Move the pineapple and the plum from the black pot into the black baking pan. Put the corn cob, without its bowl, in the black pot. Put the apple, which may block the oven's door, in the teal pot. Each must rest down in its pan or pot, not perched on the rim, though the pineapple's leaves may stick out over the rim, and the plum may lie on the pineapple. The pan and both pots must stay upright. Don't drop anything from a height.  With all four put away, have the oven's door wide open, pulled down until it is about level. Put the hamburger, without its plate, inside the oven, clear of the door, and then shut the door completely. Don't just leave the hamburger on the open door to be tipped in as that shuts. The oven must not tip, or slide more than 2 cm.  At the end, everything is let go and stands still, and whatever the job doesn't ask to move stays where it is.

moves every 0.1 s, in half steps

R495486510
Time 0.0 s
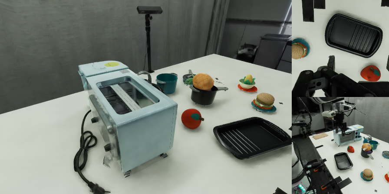C531 R600533353502600500419502441083e668449257

R489472519
R467468558
R447468595
R427486634498500498483
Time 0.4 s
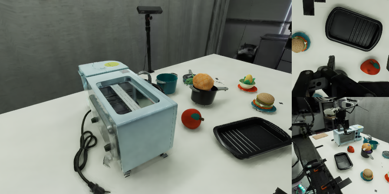C531 R597530358501600502419502441083e667448259

R413506664496500498483
R404530679494500498485
R402544687494498498495
R402554687
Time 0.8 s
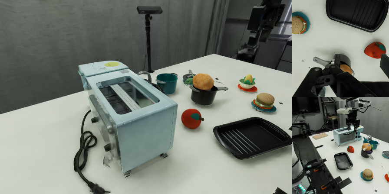C531 R584533382501600501418502442066e651446282

R400558685
R402564681
R403570677
R405580671
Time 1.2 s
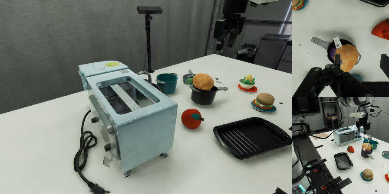C531 R571543405502600501419502442066e635454305

R405590667
R412604656
R418616646
R434618619
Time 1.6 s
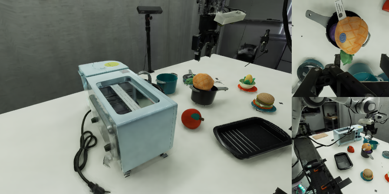C531 R560559425502600501419502442066e623469324

R447616593
R465590564
R476564543
R482528529500498506500
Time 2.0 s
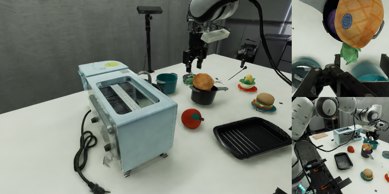C531 R556575433503600499419502442066e617482333

R487504521500498506500
R489492515500498506500
R491490514
R493494510
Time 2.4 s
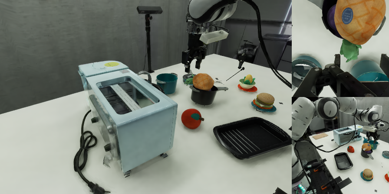C531 R555575434502600500418501442066e616484334

R496498508
R498500506
hold
hold
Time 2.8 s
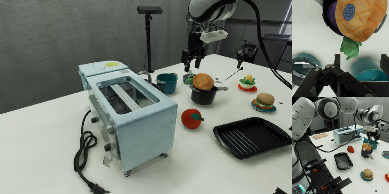C531 R555575435500600500419500441066e617485335

hold
R498498496
R500498496
R500498496
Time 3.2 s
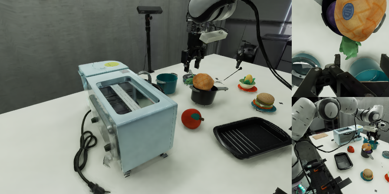C531 R554575435500600499419500441066e617485335

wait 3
R508512496
R512526495
R514546495
R514562495
